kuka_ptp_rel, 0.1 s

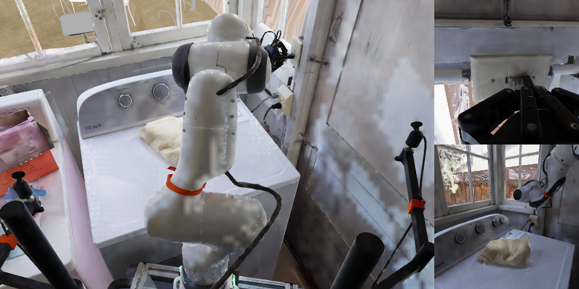R joints 5 35 -7 -88 -97 127 32, 818 -175 275, 54 -82 -20, -11 17 -98, 0. Camera -377 -92 892, 72 13 -68, 17 -99 0

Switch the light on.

PTP_REL {A1 0.05, A2 0.00, A3 -0.02, A4 -0.02, A5 0.05, A6 0.00, A7 0.02}
